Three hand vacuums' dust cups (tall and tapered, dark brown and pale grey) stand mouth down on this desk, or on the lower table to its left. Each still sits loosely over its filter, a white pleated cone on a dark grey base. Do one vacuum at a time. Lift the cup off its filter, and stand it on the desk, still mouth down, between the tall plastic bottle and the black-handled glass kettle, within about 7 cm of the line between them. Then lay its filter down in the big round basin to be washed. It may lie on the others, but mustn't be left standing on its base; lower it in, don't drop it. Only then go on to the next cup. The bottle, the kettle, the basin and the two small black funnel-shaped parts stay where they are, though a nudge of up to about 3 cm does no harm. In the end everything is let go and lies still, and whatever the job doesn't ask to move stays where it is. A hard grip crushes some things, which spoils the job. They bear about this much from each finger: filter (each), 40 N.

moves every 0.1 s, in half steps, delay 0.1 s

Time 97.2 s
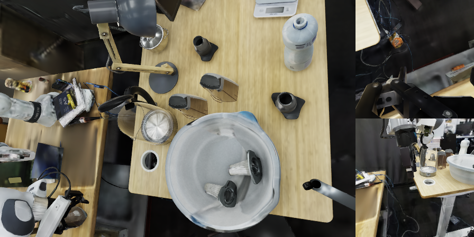C562 R323672205507597476460481410089e410561158

R384544476506508500500
R384544476506508500500
R384544475506510500500
R384544475506510500500
R384546475506508500500
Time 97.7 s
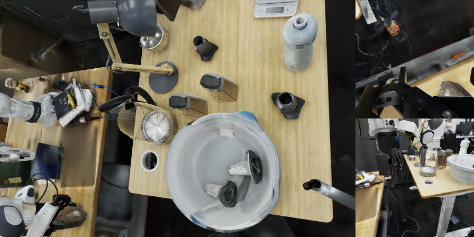C562 R305674201502598480458483411089e401567159

R383546473506508498500
R383548473506508498500
R383548471506508500500
R383550471506508500500
R384550470506506500500
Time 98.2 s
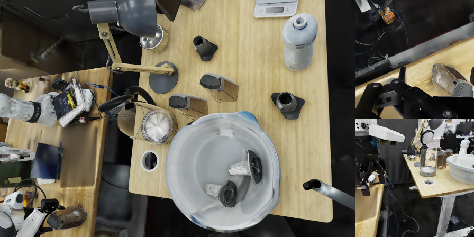C562 R287676197498599483456484412089e392575159

R384550470506506500500
R384550470508504500500
R393550470508504498500
R417548475507502496500
R432548477507502494500
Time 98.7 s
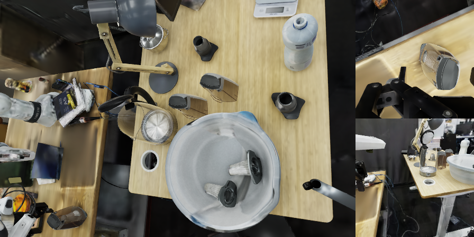C562 R268677193492599486455484412089e383585159

R445546477506502492500
R451544477505502490500
R460542477505502490500
R466544477505502490500
R473544479505500490500
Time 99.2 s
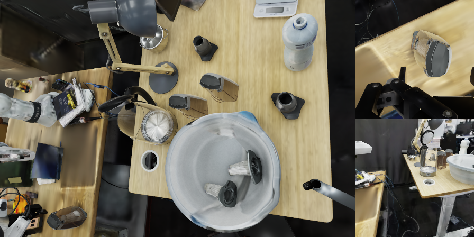C562 R259678191490599487454484412089e377593159

R477544480505500488500
R481542479505500488500
R481542479505502490500
R482544476505502490500
R489544478505500488500
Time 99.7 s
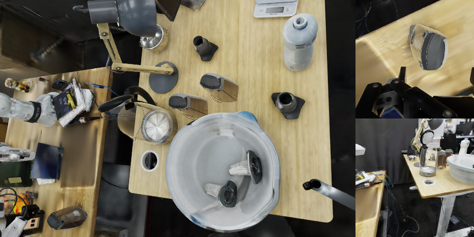C562 R255678191489599488454485412089e375598160

R496544478505500488500
R501542481505500488500
R502542480505500488500
R506540479505500488500
R506540479503500489500
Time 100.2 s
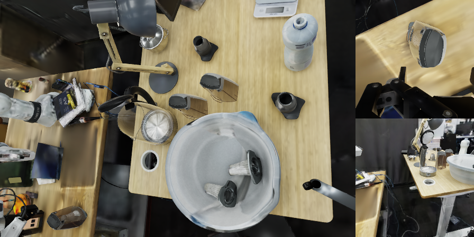C562 R254679190491599489454486412089e373602160

R503536482503500491500
R501526489502500493500
R499512498
R499502504
R500494506
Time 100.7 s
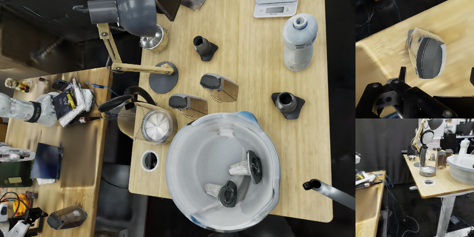C562 R254685187495599490454489412089e372605159

R502494506
R503496503
hold
hold
R503500497
